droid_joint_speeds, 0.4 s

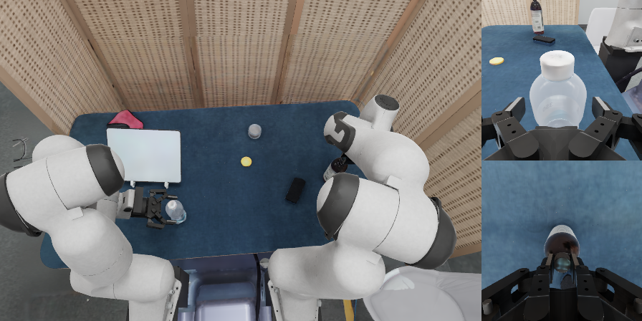R joints -8 -4 -18 -140 -2 136 17, 423 -459 196, -1 1 -100, -100 -5 1, 21. L joints -6 10 34 -163 -64 106 129, 254 187 100, 4 -91 -42, -100 -5 0, 85. Camera -82 -31 1149, 46 -3 -89, -2 -100 2

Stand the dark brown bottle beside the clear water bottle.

[0.02, -0.30, 0.07, 0.00, -0.09, -0.30, 0.16, 1.00, 0.19, -0.25, 0.22, 0.07, 0.50, -0.12, -0.24, 0.00]
